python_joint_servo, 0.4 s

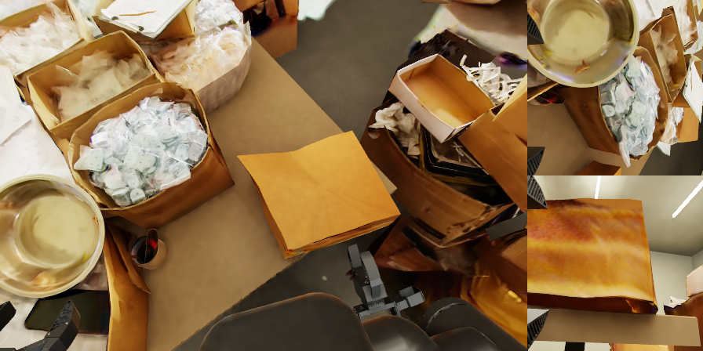R joints 48 -7 8 -102 -97 -12 65, 230 -245 42, 93 -4 37, 37 -2 -93, 94. L joints 87 37 134 -152 129 55 -1, 262 329 370, 77 -22 -60, -28 -96 0, 94. Camera 130 -26 854, 41 -6 -91, -30 -95 -8
right.servo_j([0.836, -0.125, 0.147, -1.785, -1.686, -0.204, 1.127])
right.gripper.move(0.094)
left.servo_j([1.512, 0.642, 2.345, -2.648, 2.249, 0.968, -0.022])
left.gripper.move(0.094)

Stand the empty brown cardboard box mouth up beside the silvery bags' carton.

right.servo_j([0.762, -0.178, 0.199, -1.785, -1.729, -0.263, 1.073])
